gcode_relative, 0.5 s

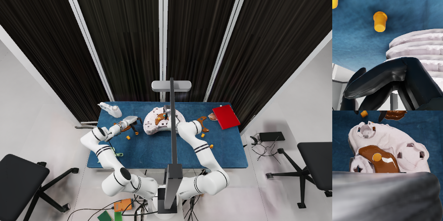R 551 19 148, -4 50 -87, 100 8 0, 52, tips -17 89 125, -30 131 144, -35 81 101, -52 80 94, -58 82 63. L 473 216 96, -21 -65 -73, 95 -31 0, 72, tips 12 79 137, 23 137 149, 29 81 92, 42 77 76, 60 72 74. Camera -174 23 1278, 56 -1 -83, 1 -100 2

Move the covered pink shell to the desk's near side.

T1 G91 G1 X0.4 Y-0.1 Z13.3 A-0.1 B0.0 C0.1 S63.6
T1 M100 (thumb) -0.3 -0.8 1.0
T1 M100 (index) 0.0 1.0 0.1
T2 G91 G1 X0.0 Y0.0 Z0.0 A0.0 B0.0 C0.0 S79.9
